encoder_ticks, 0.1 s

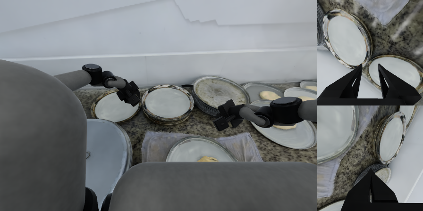R joints -74 76 -100 -113 -22 -1 -11, 420 -207 168, 49 36 -79, 63 47 61, 0. L joints -48 56 -50 -92 -30 -35 -52, 531 186 167, 18 -32 -93, -50 79 -37, 41. Torso joints 682. Base. Camera 63 60 609, 70 0 -72, 0 -100 -1
1212,2909,909,761,1802,2034,1926,0,1504,2688,1481,1003,1709,1646,1458,41,682,0,0,2048

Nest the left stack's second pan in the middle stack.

1212,2909,909,761,1802,2034,1926,0,1504,2688,1482,1002,1709,1644,1460,42,682,0,0,2048
